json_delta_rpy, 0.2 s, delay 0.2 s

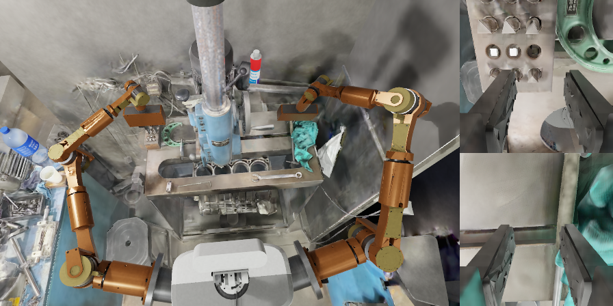R 617 -334 98, 29 3 -96, -6 -100 -4, 23. L 614 312 115, 0 0 -100, -1 -100 0, 24. Camera -84 -1 1084, 49 -3 -87, -8 -100 -1

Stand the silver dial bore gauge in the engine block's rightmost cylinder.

{"right": {"position": {"x": 18.3, "y": -7.8, "z": -7.8}, "rotation": {"roll": -0.5, "pitch": 5.3, "yaw": -1.2}}, "left": {"grip": 0.29}}
